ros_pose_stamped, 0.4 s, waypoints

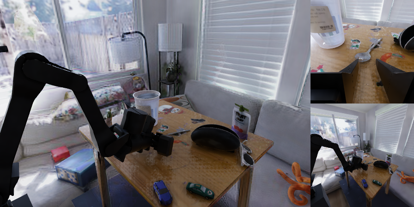R 477 -20 26, 90 22 -37, 24 -97 0, 34. Camera 52 -456 404, 64 67 -37, 71 -70 -3
pose: {position: {x: 0.4774, y: -0.0204, z: 0.0256}, orientation: {x: -0.822, y: -0.099, z: -0.556, w: 0.065}}
gripper: {position: 0.0339}

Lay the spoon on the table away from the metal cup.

pose: {position: {x: 0.4588, y: -0.0245, z: 0.0506}, orientation: {x: -0.823, y: -0.100, z: -0.556, w: 0.064}}
